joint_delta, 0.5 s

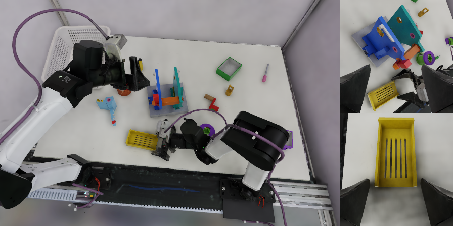R joints 57 105 24 58 -24 -11, 158 51 20, 12 93 -36, 99 -12 1, 85. L joints -23 67 64 -30 18 -19, 291 117 258, 63 -60 -50, -41 -80 44, 84. Camera -122 -14 829, 46 2 -89, 7 -100 1

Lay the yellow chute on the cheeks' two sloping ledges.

R502503501496505498447 L500500501500500500501
